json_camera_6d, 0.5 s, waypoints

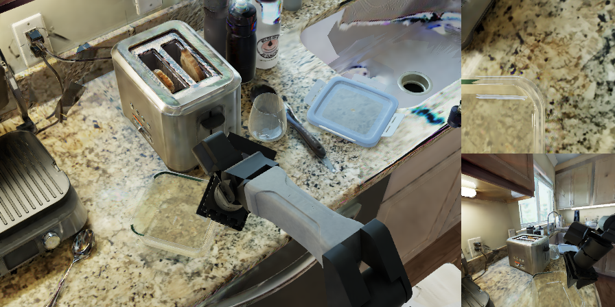R -27 130 1140, -11 19 98, 92 39 3, 36. Camera 1025, 0 -64 -77
{"arm": {"position": [-0.027, 0.130, 1.140], "rotation": [0.374, -0.901, 0.218, 0.920, 0.390, 0.033], "gripper": 0.036}}

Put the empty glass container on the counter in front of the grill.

{"arm": {"position": [-0.027, 0.131, 1.160], "rotation": [0.372, -0.902, 0.221, 0.921, 0.388, 0.036], "gripper": 0.036}}
